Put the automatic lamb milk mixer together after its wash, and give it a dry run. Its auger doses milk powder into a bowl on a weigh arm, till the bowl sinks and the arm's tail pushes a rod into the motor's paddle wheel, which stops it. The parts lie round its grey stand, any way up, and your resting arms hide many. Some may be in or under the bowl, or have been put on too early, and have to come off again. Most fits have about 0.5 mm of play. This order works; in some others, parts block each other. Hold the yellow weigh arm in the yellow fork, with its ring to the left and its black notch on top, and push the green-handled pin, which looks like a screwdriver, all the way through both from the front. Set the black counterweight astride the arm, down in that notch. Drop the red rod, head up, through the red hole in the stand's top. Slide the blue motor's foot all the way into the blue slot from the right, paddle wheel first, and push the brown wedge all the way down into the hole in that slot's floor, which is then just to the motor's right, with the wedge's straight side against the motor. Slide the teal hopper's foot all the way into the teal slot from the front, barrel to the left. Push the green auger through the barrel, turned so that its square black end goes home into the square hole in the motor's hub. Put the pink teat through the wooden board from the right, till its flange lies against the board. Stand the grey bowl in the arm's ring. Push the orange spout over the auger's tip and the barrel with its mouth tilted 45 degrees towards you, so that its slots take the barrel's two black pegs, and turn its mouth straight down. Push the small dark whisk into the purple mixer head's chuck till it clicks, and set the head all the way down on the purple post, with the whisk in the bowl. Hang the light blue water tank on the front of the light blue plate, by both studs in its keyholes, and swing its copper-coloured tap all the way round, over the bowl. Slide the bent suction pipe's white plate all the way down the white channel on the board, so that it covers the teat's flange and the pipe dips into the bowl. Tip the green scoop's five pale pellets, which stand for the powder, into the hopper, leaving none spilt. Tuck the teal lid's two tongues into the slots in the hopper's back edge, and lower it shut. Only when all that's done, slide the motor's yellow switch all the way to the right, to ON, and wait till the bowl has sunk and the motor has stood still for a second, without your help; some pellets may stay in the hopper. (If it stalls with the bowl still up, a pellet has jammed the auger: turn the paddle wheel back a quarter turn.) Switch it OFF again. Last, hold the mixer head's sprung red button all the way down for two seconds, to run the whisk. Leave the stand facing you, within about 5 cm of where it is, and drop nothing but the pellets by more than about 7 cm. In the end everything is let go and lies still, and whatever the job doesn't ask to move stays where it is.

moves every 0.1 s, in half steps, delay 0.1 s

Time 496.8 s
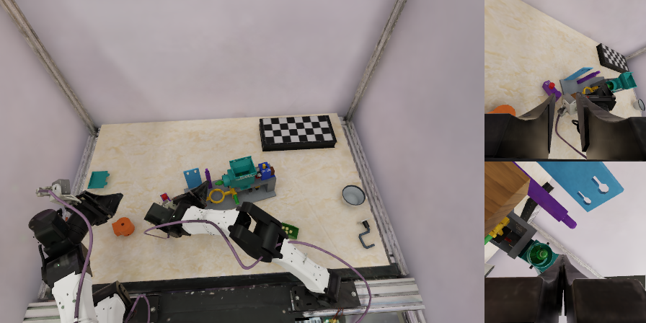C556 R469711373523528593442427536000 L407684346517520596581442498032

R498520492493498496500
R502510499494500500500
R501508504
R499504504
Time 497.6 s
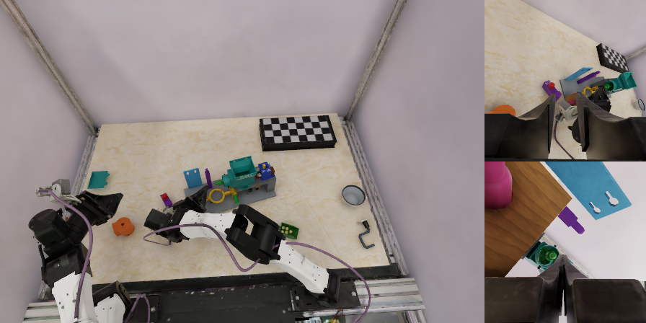C556 R468714371522531593439431538000 L407684346517520596581442498032

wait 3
R501496504498500499500
R502494506493500498500
R500492506487500498500
R500492506483500499500
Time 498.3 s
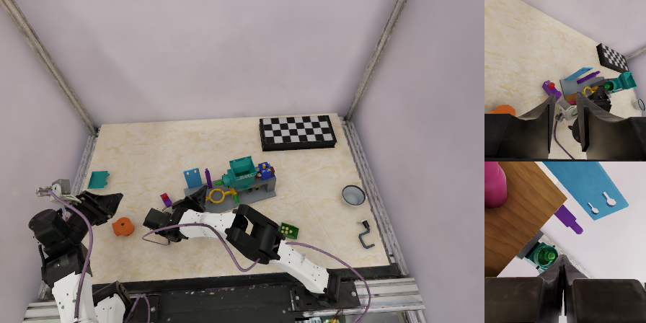C556 R468713371522532592439431539000 L407684346517520596581442498032

R502498506480502497500
R507502504479502494500
R516508504481502493500
R524512503483502491500
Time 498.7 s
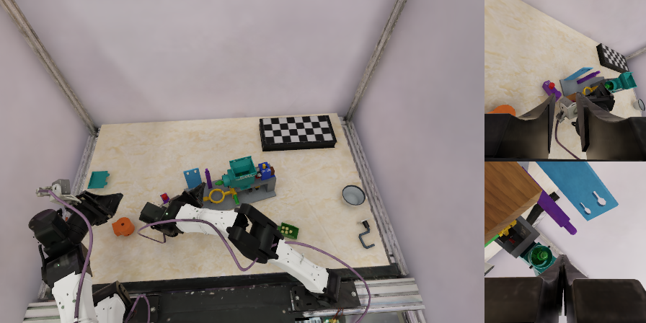C556 R466711372521539590440433544000 L407684346517520596581442498032

R524510503488500493500
R522506504493500496500
R522502504
R526498503
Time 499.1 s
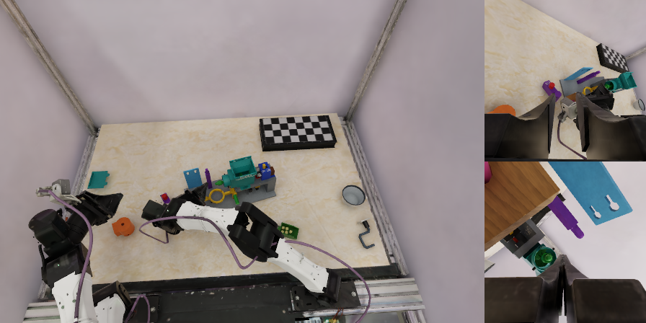C556 R469714373524543587439437548000 L407684346517520596581442498032

R524488505
R518476505
R516476506
R512476505
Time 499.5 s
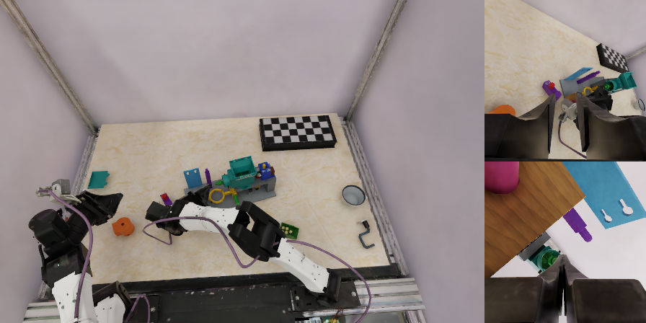C556 R471716373524544587438438548000 L407684346517520596581442498032

R511476503
R511476501
R511476501
R509478502
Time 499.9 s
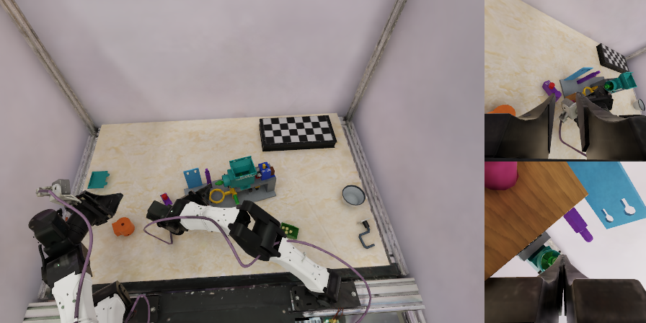C556 R472716373524544587438439549000 L407684346517520596581442498032

R502480501
R498488501
hold
R499506498
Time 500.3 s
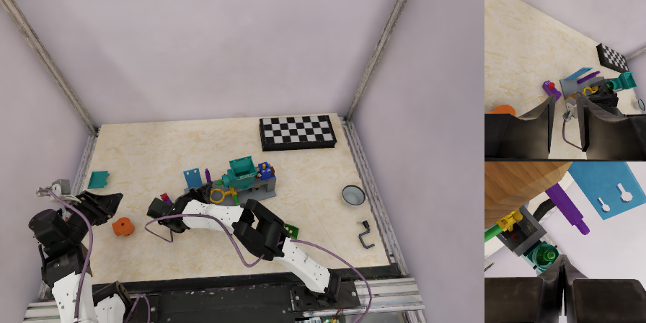C556 R472712374523544587439437548000 L407684346517520596581442498032

R499506498
R499506498
R500504500
R500504500
R502504499
R502506499502500499500
R504504501504500501500
R505502503
R506496505509500502500
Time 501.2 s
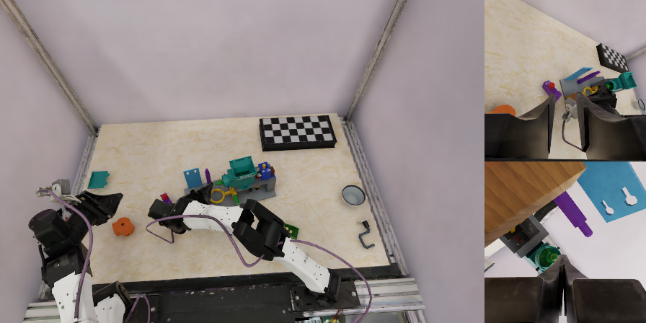C556 R473714373523544587438438548000 L407684346517520596581442498032

R506486505510500505500
R508480506510500505500
R511478509509502504500
R514476511509502504500
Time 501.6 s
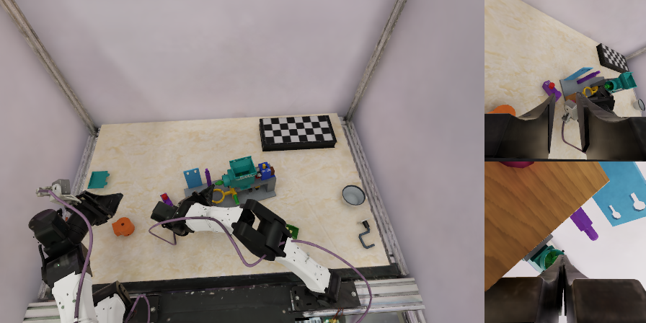C556 R474716373522544587438438547000 L407684346517520596581442498032

R516476512509502504500
R515476510509504502500
R509474510507504502500
R507474510507504502500
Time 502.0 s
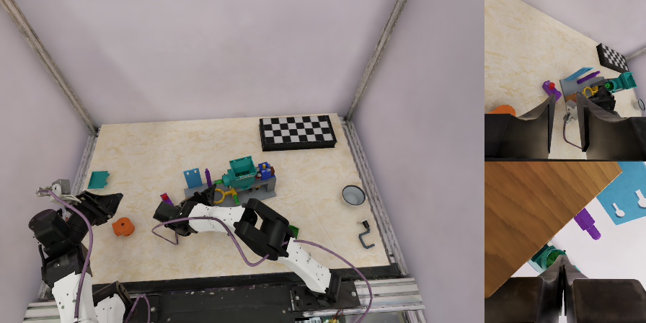C556 R475716373521543588437437546000 L407684346517520596581442498032

R507474510507504502500
R507474510507504502500
R507474510507504502500
R507476508507504502500
R507476508507504502500
R507480508506504500500
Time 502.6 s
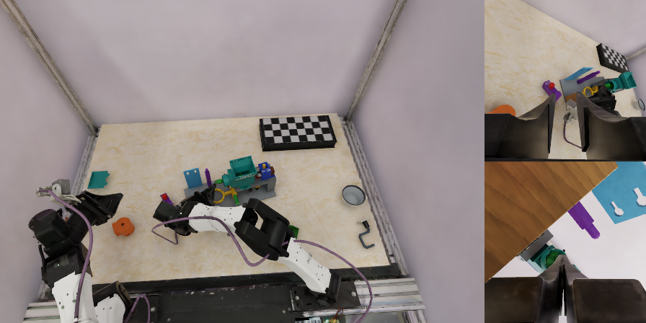C556 R475716374521543588438437546000 L407684346517520596581442498032

R507480508506504500500
R497482503506502500500
R487482500506502500500
R478482496506502500500
R473484493
R478506488
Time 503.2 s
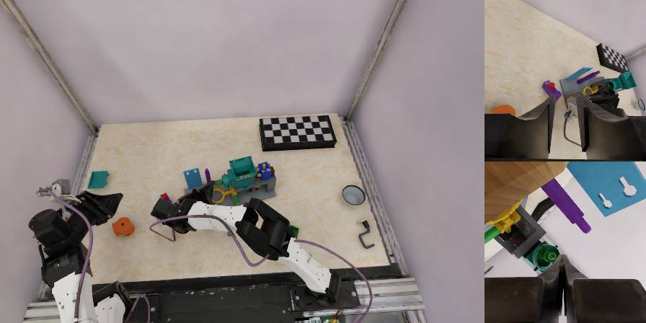C556 R474710375521540589440433544000 L407684346517520596581442498032

R477536478494498493500
R474556474491496490500
R467564474488494489500
R465568475488494489500
